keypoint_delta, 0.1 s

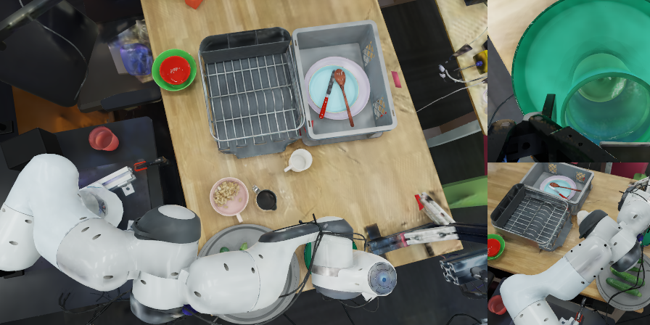R 298 1037 -144, -1 100 0, 17 0 99, 88. Camera 1114, 0 99 16, 100 0 0

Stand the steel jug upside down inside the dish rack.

R499496501498500497501500505
